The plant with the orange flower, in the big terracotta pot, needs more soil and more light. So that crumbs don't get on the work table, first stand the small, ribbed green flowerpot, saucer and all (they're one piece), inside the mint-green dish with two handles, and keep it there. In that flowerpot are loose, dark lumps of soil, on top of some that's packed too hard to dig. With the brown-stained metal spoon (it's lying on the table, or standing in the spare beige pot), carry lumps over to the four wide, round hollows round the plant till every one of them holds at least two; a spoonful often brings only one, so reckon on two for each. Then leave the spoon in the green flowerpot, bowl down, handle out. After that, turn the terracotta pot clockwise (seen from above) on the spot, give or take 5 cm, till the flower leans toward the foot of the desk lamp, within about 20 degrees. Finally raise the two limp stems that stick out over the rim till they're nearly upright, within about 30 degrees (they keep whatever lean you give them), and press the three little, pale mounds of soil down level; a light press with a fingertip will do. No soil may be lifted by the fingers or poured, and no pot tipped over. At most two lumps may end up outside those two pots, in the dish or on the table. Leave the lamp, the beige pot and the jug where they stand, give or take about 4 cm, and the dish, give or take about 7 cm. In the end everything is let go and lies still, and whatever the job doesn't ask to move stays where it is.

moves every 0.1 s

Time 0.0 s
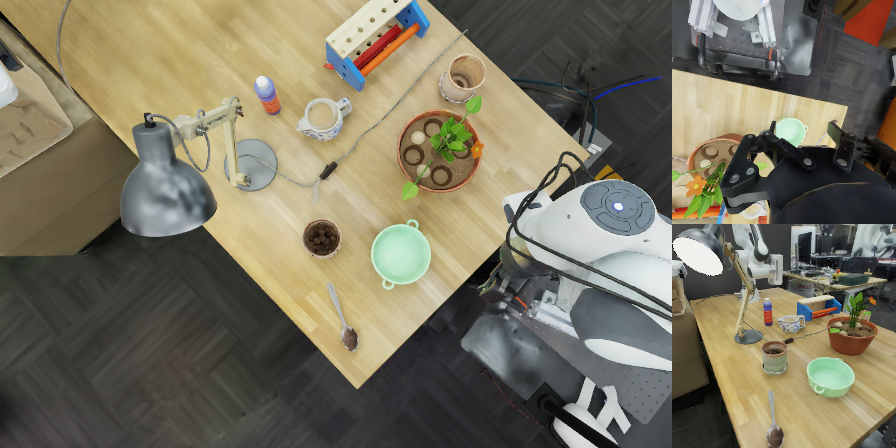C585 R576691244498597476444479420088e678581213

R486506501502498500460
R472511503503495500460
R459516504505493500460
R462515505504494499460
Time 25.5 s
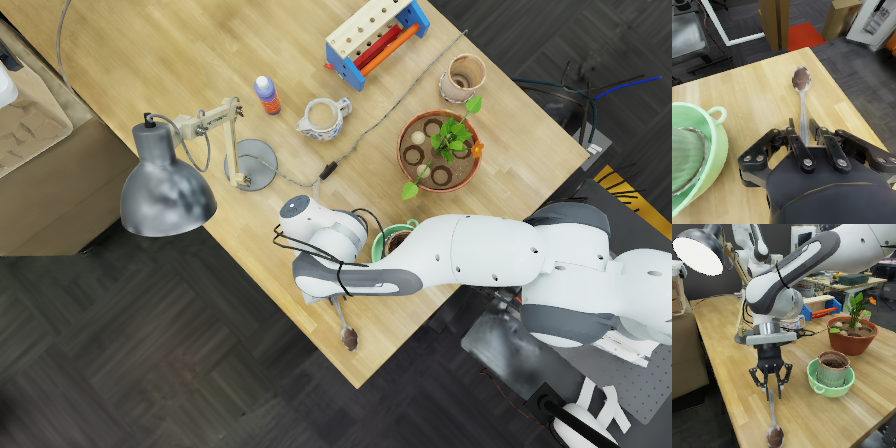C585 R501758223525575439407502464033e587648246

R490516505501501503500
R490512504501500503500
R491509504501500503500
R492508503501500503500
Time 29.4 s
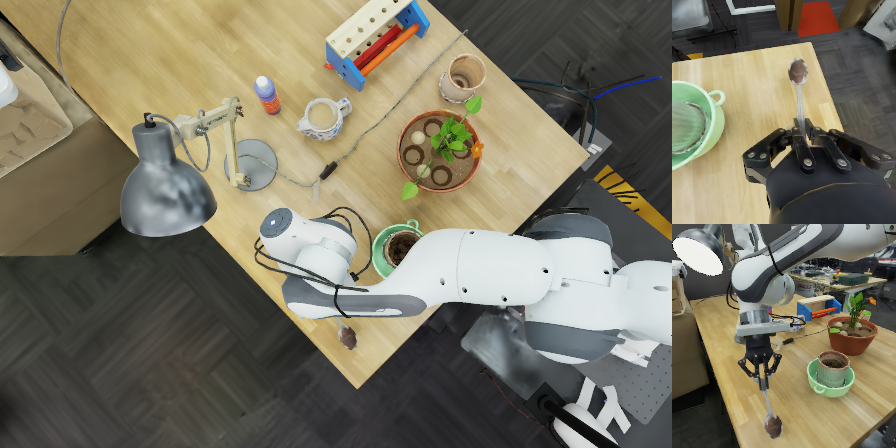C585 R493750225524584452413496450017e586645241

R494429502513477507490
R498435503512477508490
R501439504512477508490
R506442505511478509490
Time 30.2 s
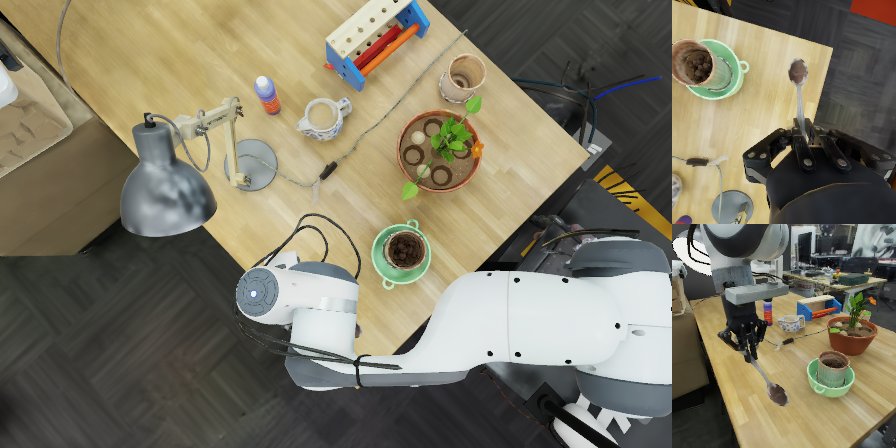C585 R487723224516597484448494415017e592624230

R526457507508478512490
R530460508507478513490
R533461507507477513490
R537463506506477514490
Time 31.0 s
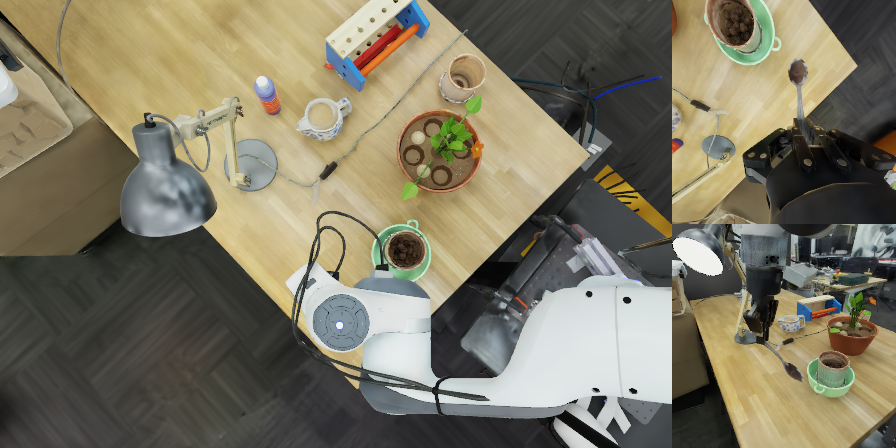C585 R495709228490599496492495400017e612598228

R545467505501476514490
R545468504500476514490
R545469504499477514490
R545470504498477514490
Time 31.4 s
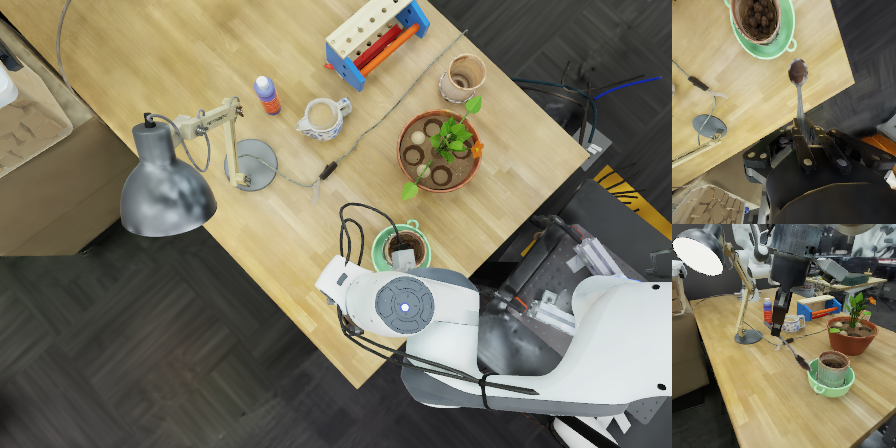C585 R502705230479597492513495401017e623590229

R544471505497476514490
R544472506497476514490
R543473508497476514490
R542474508497476514490
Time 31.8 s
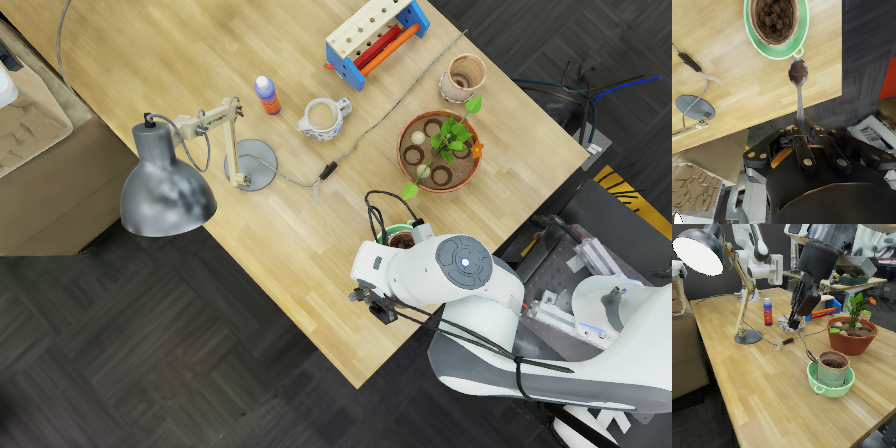C585 R513700233468592479539493408017e635585228

R541474508497476514490
R540475508496475514490
R541475508495475513490
R543476513494475514490
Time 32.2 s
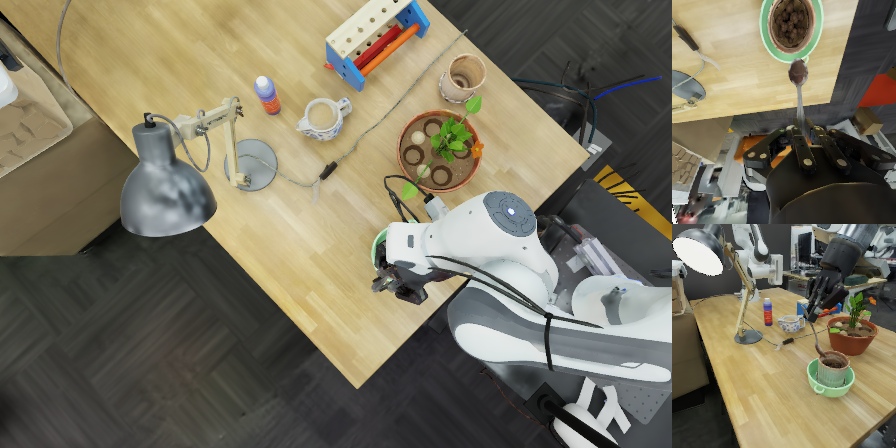C585 R523697239462587468559496420017e643582227

R541478515493477514490
R533480510494482511490
R526484508494488510490
R520486505494492508490
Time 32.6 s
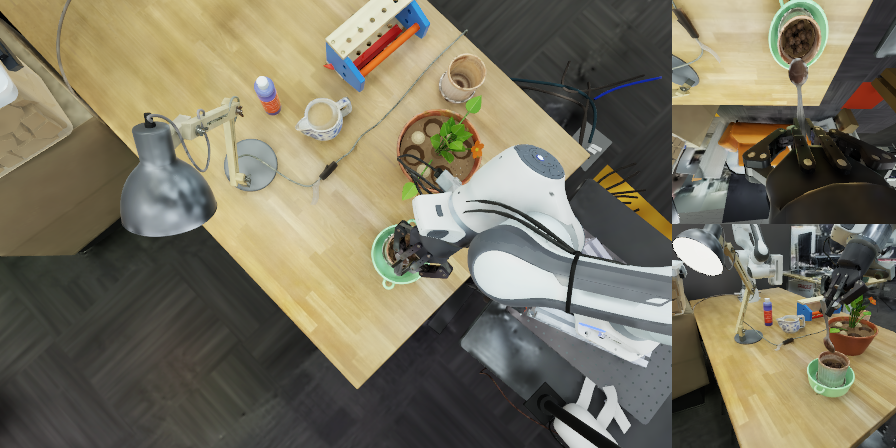C585 R532696246459581458571499430017e648581228

R517488503494494508490
R515488502494495507490
R512487501494496506490
R510487499495496505490
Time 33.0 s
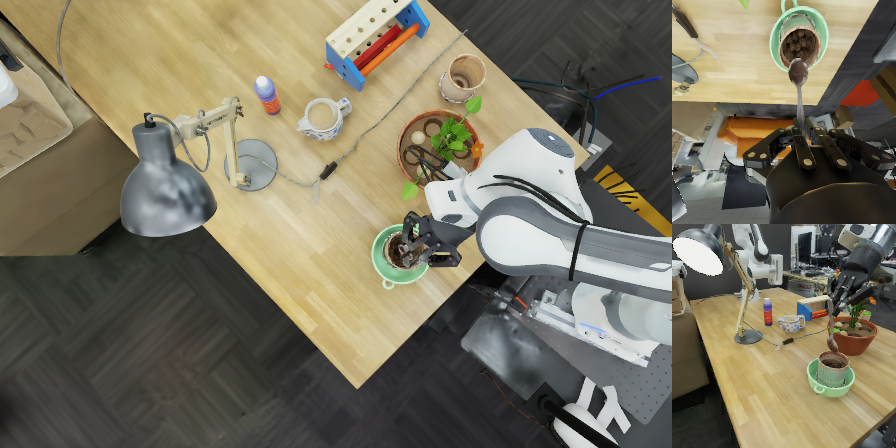C585 R536697250457577453573499431017e648581229

R508487498495496505490
R507487498495497505490
R506487498495497505490
R506488499496497505490
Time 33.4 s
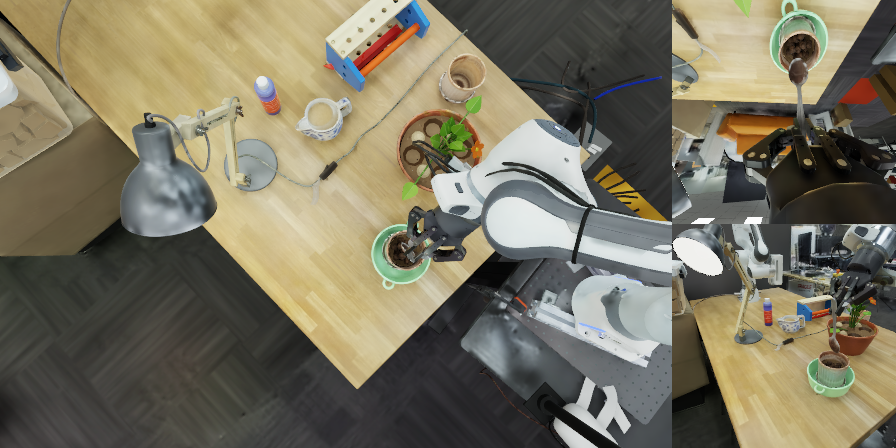C585 R537697252456575451573499432017e649581230

R504488497496497504490
R502487494497497503490
R500487492497497503490
R499487491497497503490
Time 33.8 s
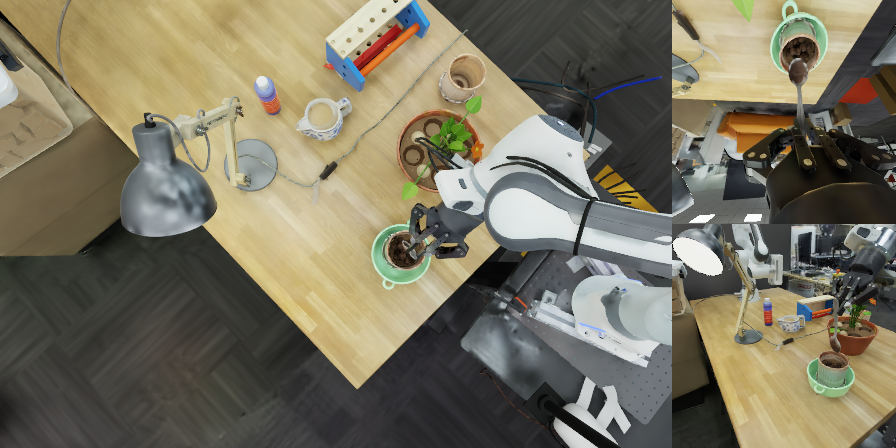C585 R539697253455574451574500432017e649581230

R499487491497497503490
R499487491497497503490
R499488494498498502490
R498489496
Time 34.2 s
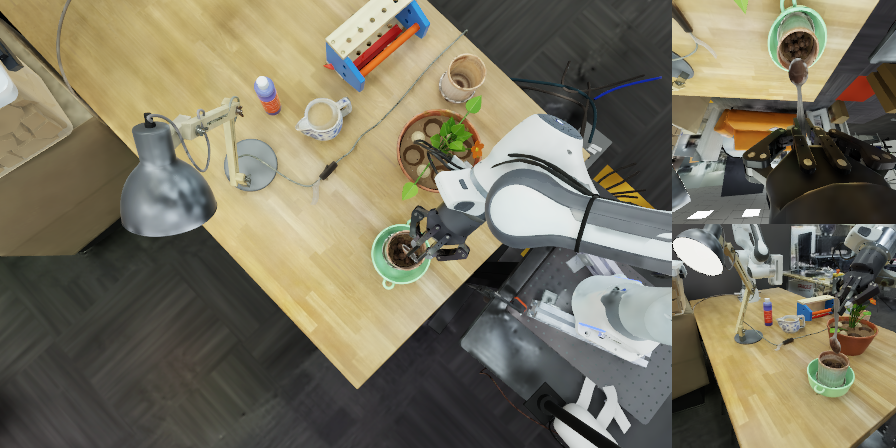C585 R539696252455573448575499434017e649581230

R498491498
R499494498
R500497499
hold
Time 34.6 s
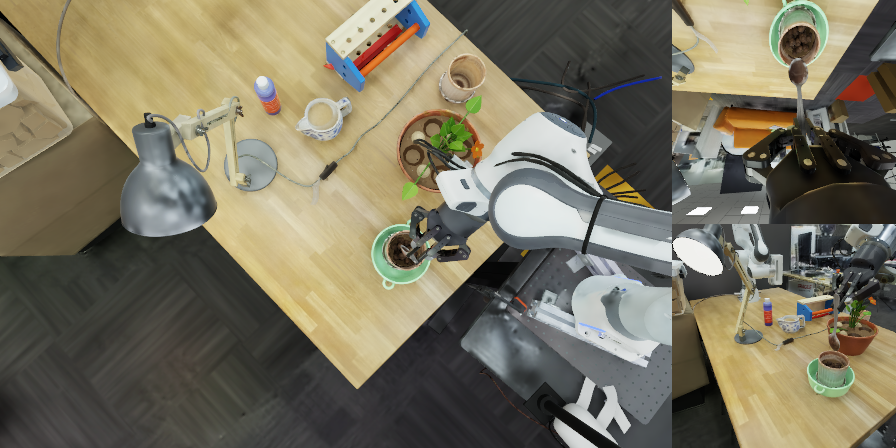C585 R538694251454572448576500434017e650581229

hold
R501502500
R501502500
R501502499
R501502499
R501502499
R501502500
hold
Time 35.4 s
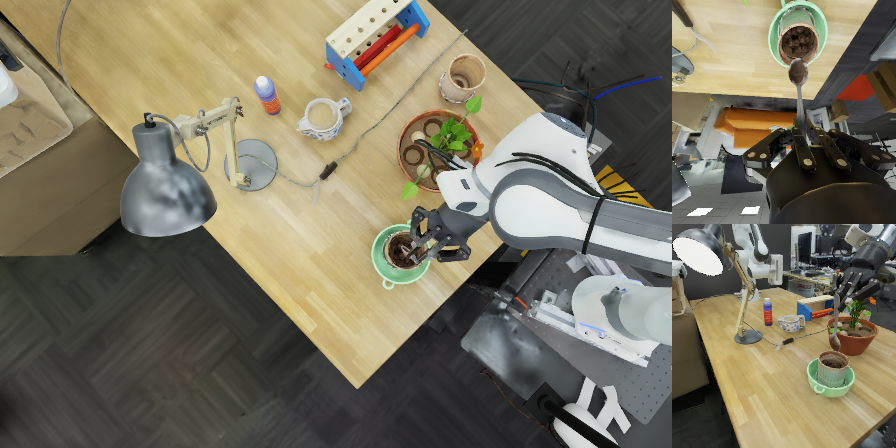C585 R538694251454572448575500434017e650581229

hold
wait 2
R497515496496500505490
R494528493491501509490
R493535492490500511490
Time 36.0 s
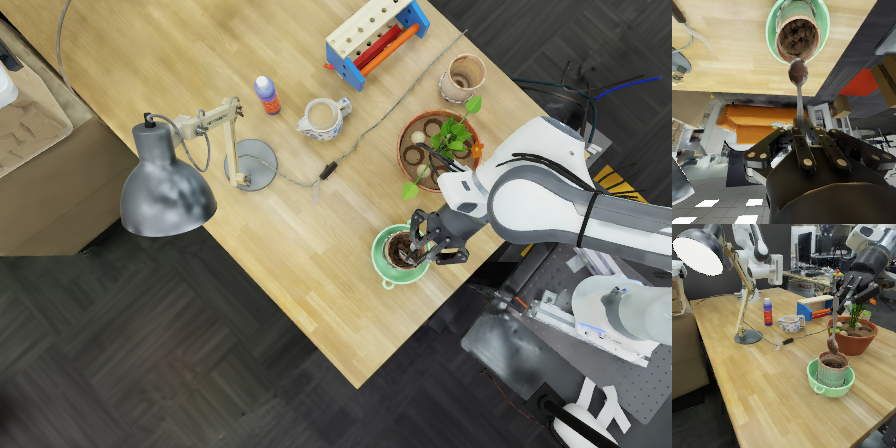C585 R538697249451567445574499433017e648581230

R496543497493499507490
R499544503497498504490
R498541505500498502490
R496538505502498501490
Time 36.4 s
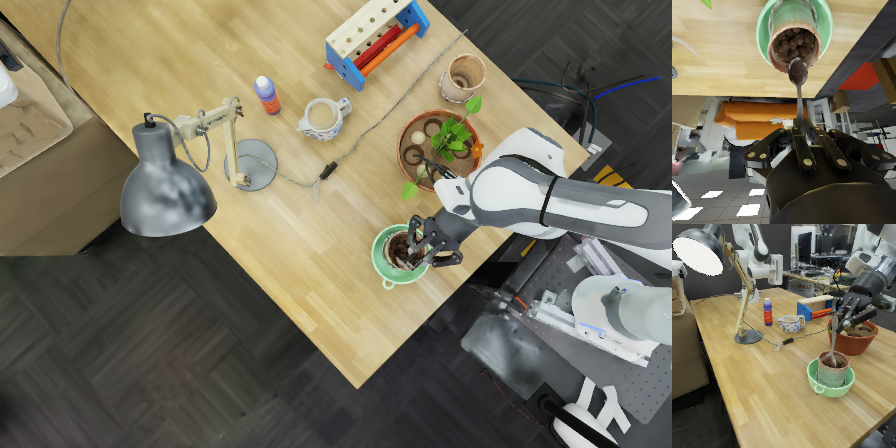C585 R539709248449563441574497433017e641584236

R489529502509498496490
R484523498515499491490
R480516493520499487490
R478510489522499485490
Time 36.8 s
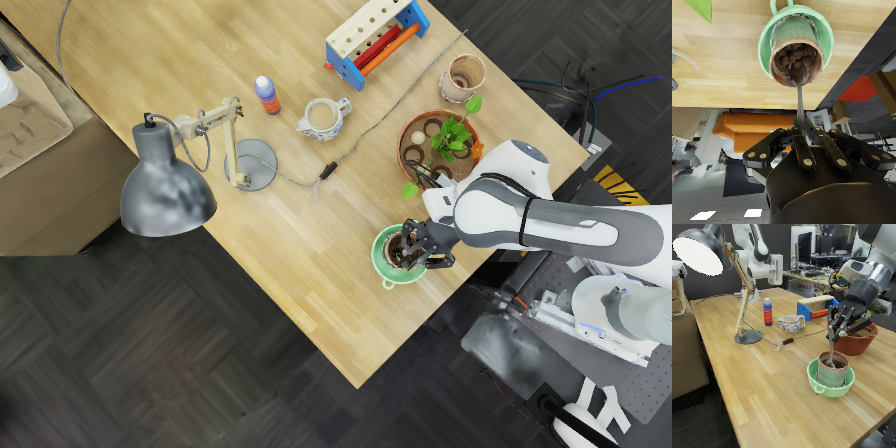C585 R538716247455572447574498433017e637585236

R479508490522499486490
R482509493521499486490
R486510496520500487490
R487512499520500487490
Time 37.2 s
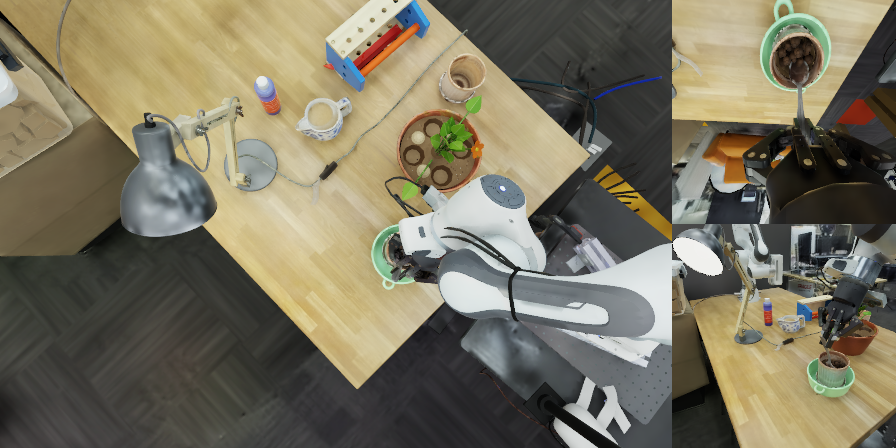C585 R534718242470588464575499434017e635585231

R487515499519501486490
R487518499519501486490
R486519500519501486490
R486520502519501486490
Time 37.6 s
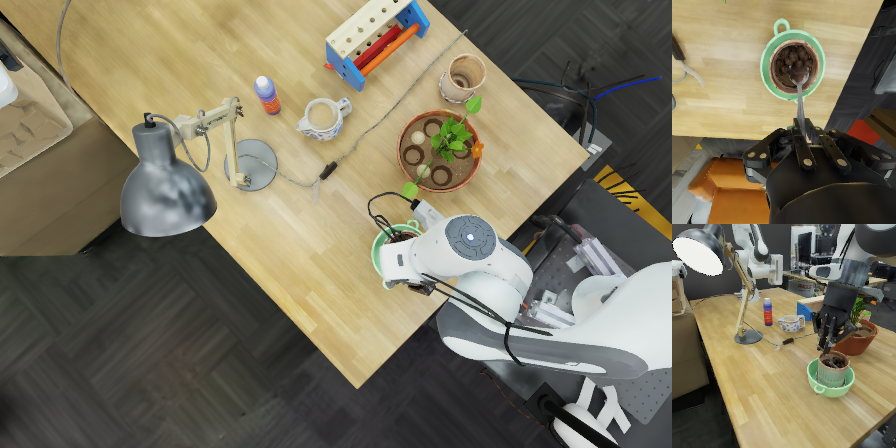C585 R533722240485597482575499434017e632586229

R485519503519501486490
R485518502519500486490
R487517501518500485490
R487516501518500485490
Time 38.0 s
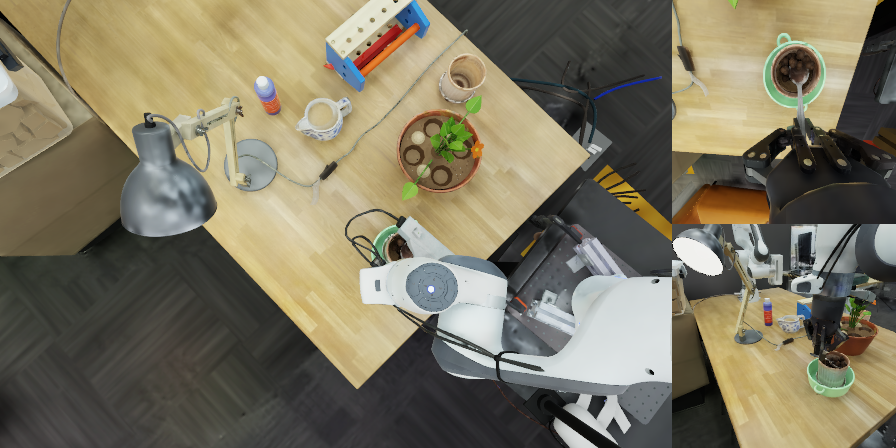C585 R531725239497600498575501433017e626589228

R489516502517500485490
R490517504516500485490
R491516505514500486490
R493516506514500487490
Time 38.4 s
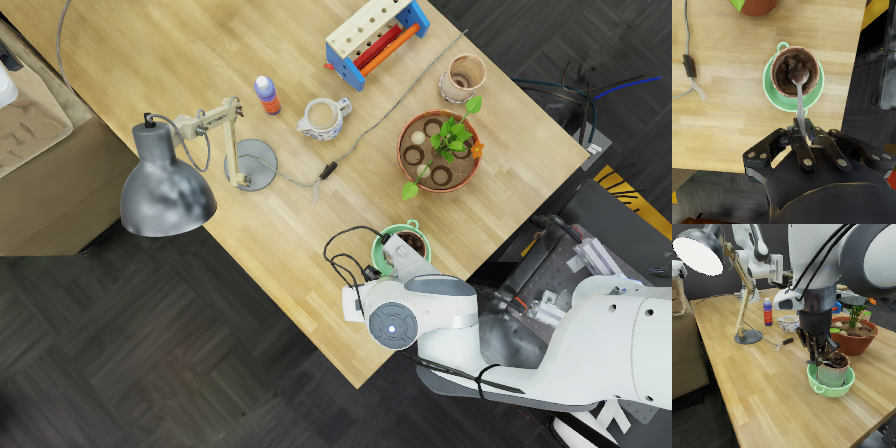C585 R529729237510599512574500433017e618593224

R495511507508499492490
R497505508503499497490
R498502509
R498499508
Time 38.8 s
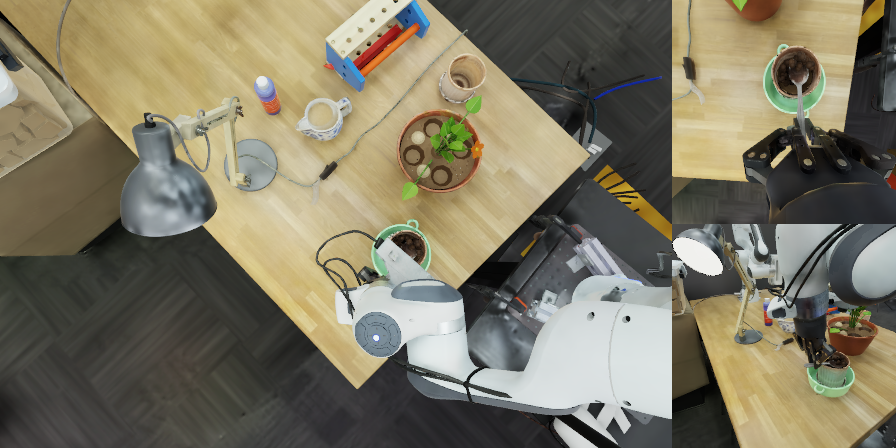C585 R528731237515598516574500433017e614596223

R499500507
R499500506
R496500502504499496490
R492501499508499493490
R489499494510499491490
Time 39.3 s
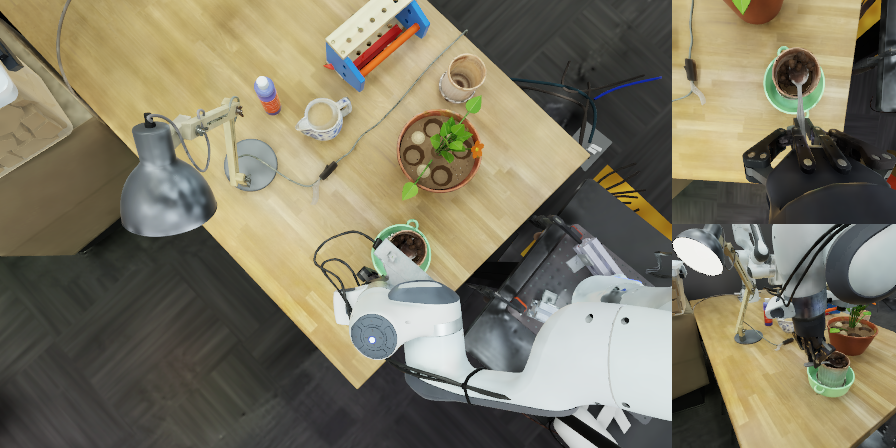C585 R528731237517597517574499433017e614596223

R486499490510499492490
R483500489513499490490
R483501491514499489490
R483502493515499489490
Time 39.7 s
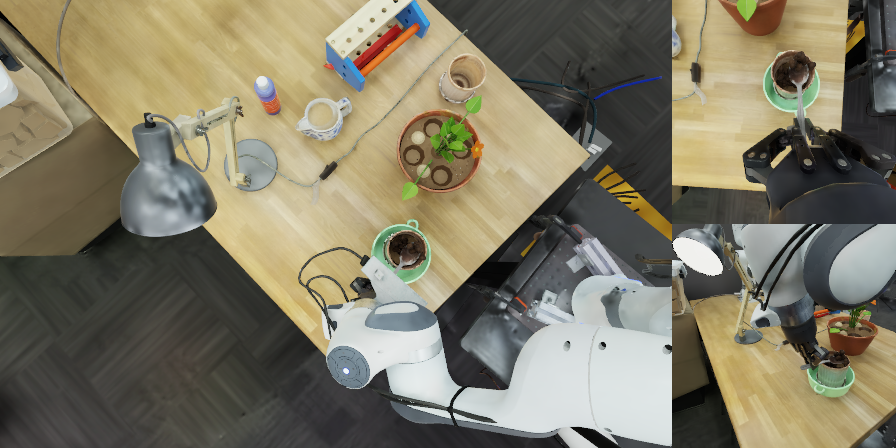C585 R526729233527592527574498433017e609601219

R484504495512499492490
R486507498512499492490
R489509501513499491490
R490510502514499490490
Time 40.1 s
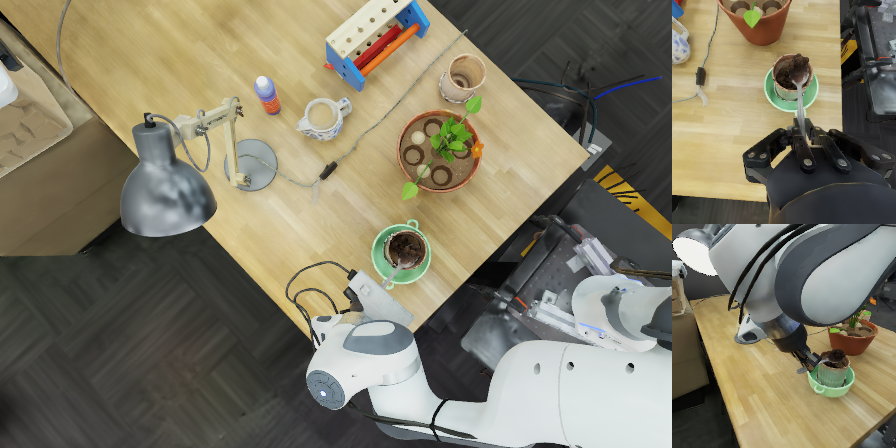C585 R525730232533588535574498433017e604606215

R490511502513499491490
R490512502512499492490
R490509502509499494490
R491506503506499497490
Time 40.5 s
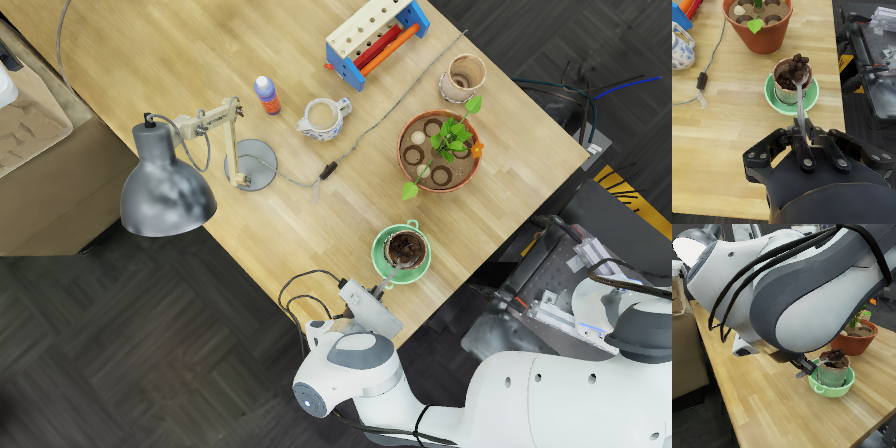C585 R524733232541581543574498433017e598613212

R492502503505499498490
R494500503504499499490
R495499502504499499490
R495500501503499499490
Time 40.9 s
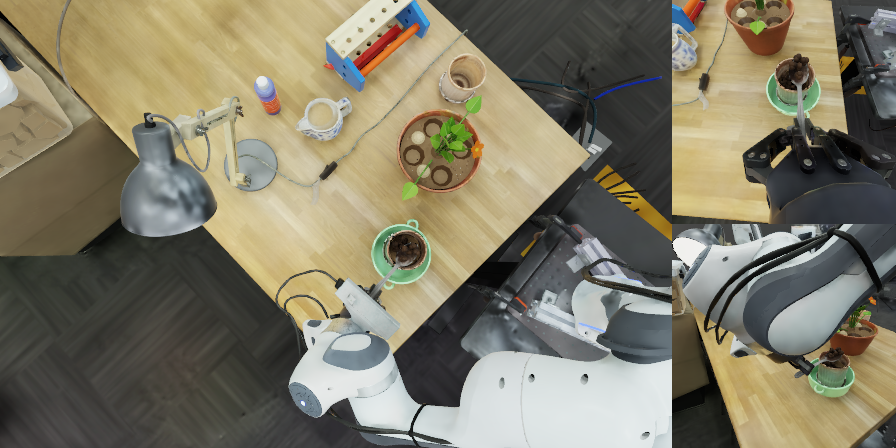C585 R523733232541580544574498433017e597615212

R496501500503499500490
R497502500
hold
hold
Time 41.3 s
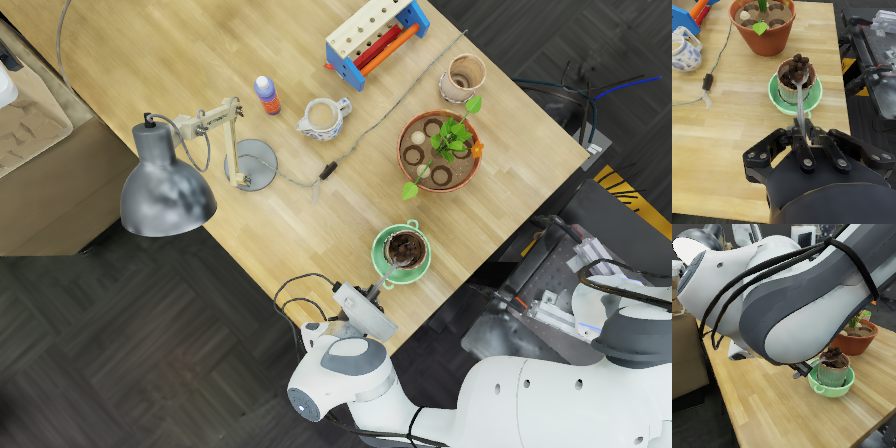C585 R522733232541579546575500434017e596617210

hold
hold
hold
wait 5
R509485513
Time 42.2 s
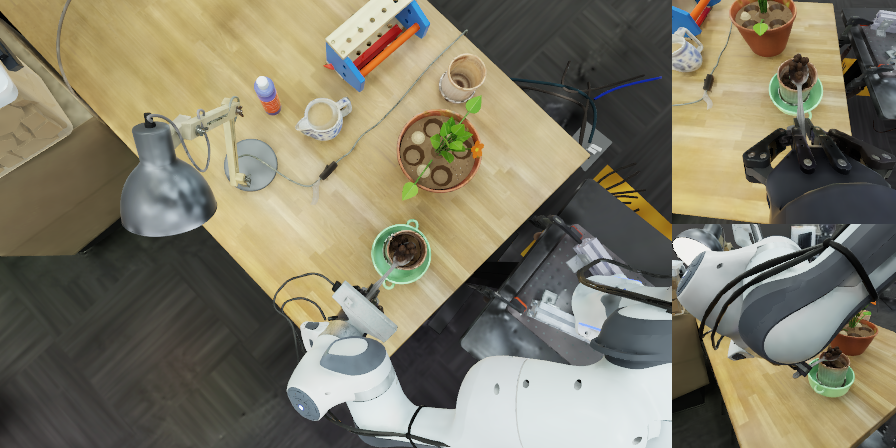C585 R522733233541579546575500434017e597616211

R516472528
R525468538499497500490
R533469541497494500490
R530479529496494500490
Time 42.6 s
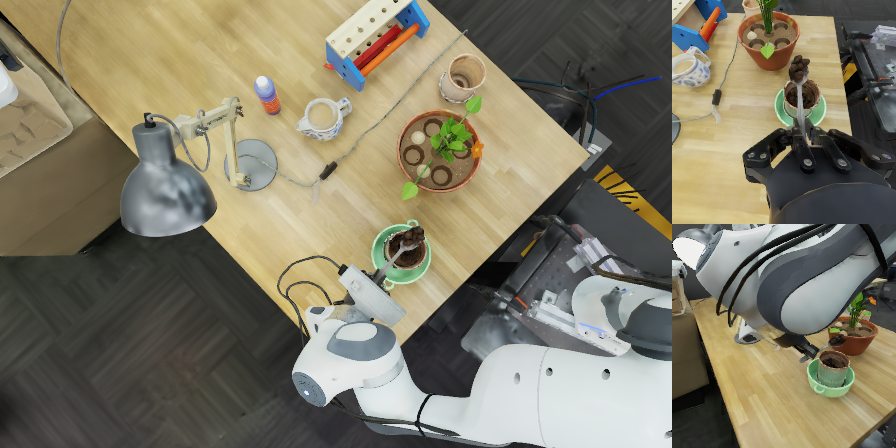C585 R525726242541577548575501433017e600611213

R533490524495490501490
R536498523495486501490
R533502520496486501490
R536501524495486502490
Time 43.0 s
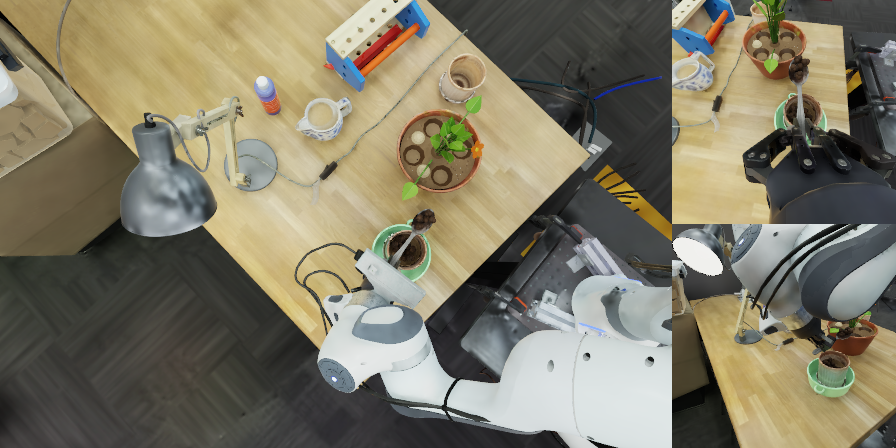C585 R534724251537578551580500441017e607602217

R537499527494485502490
R531497523494487502490
R531494524491489504490
R529492525489490507490
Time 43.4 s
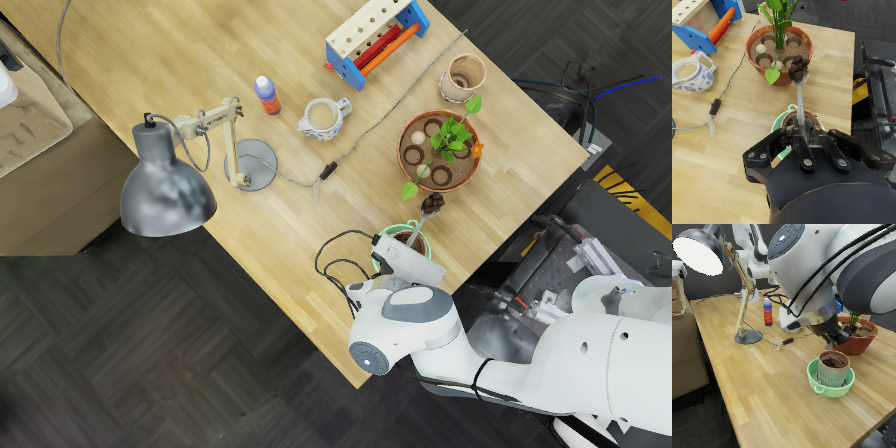C585 R542724259531580551586499448017e615596220

R525490528483493511490
R522487530479496514490
R518484525476498515490
R515482519474499516490
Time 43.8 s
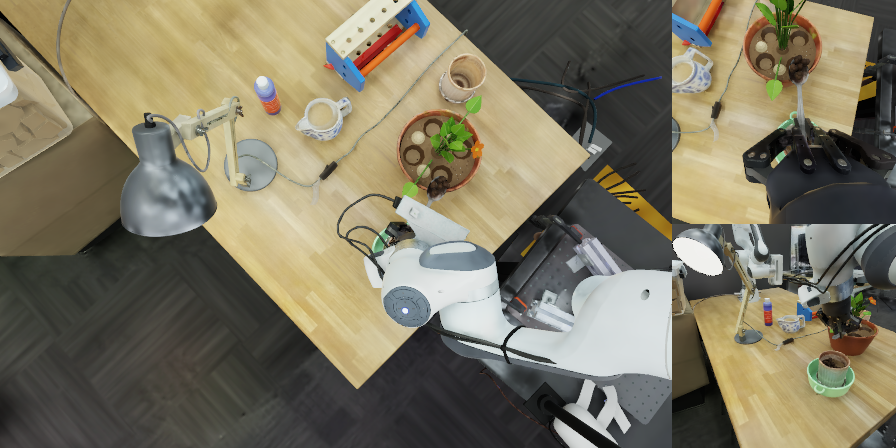C585 R546721269521591537586500450017e625589227

R512482512474499516490
R510483508475498516490
R510483507476497516490
R510484508477497517490
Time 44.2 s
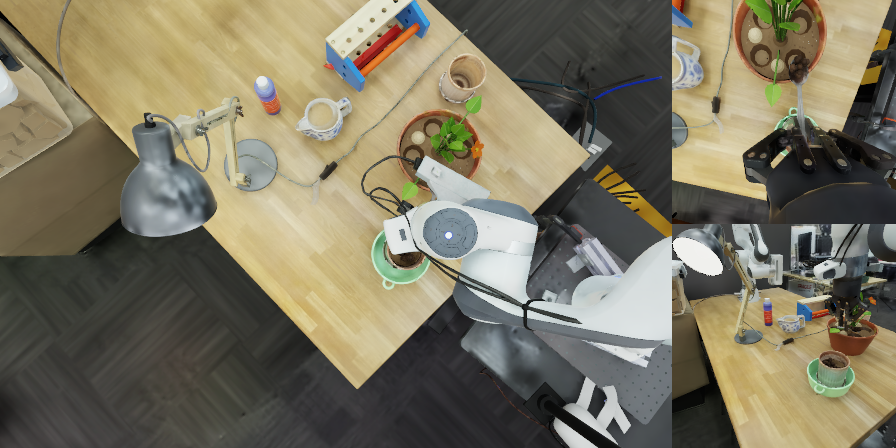C585 R549717273510599512586498449017e635585231

R510482509478497517490
R509480511479497517490
R509479513479497517490
R510480514479498517490
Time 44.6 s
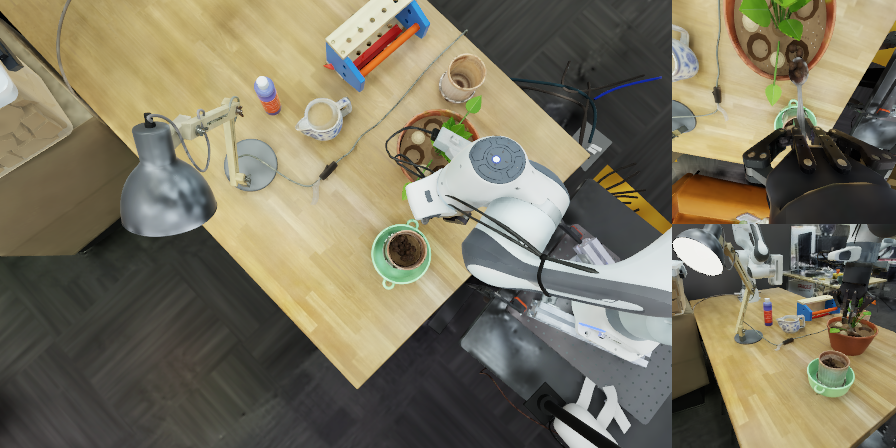C585 R551713277495599489586499449017e640583233

R511485511483498513490
R510489509488498509490
R506492506491498506490
R502493502494498504490
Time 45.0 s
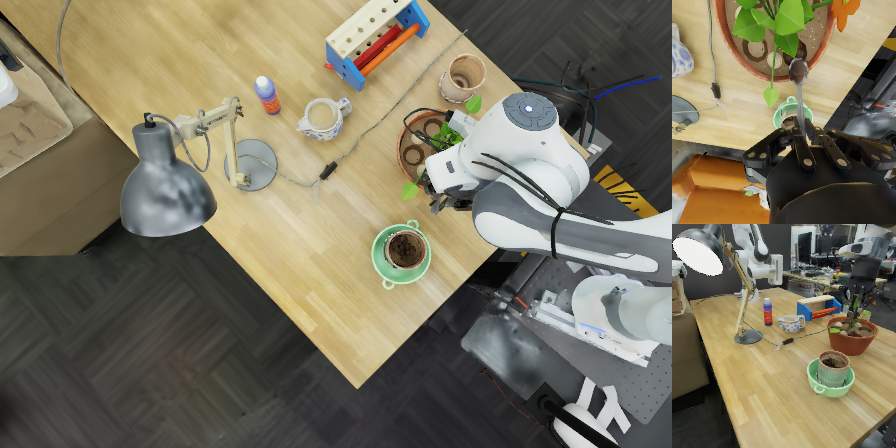C585 R555711280489597477586498450017e643583235

R499494501496498504490
R498495501498499503490
R498496501499499503490
R498496501499499503490
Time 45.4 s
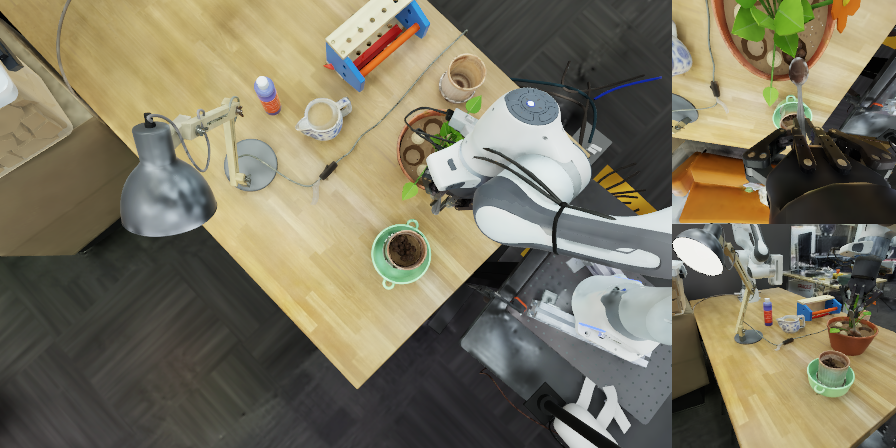C585 R555710280488596475587498450017e643583235

R498496501499499503490
R498497501499499503490
R500498501
hold
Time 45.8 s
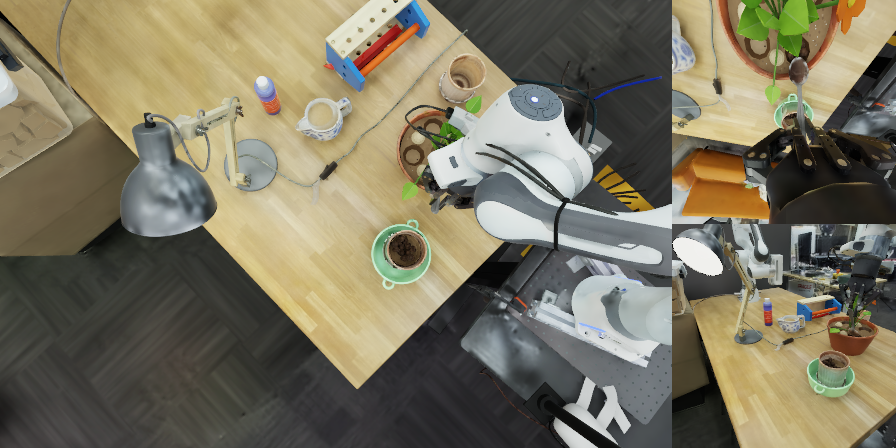C585 R554709281486596474587500451017e643583235

hold
hold
hold
hold
R497478492
